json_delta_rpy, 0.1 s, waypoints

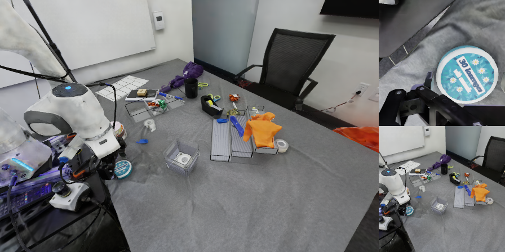R 263 -212 22, 0 0 -100, 65 76 0, 87. Camera 308 -656 537, 40 62 -68, 81 -58 -6

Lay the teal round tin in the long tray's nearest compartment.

{"arm": {"position": {"x": 0.5, "y": -0.4, "z": -4.5}, "rotation": {"roll": 0.1, "pitch": 0.2, "yaw": -0.1}, "grip": 0.43}}
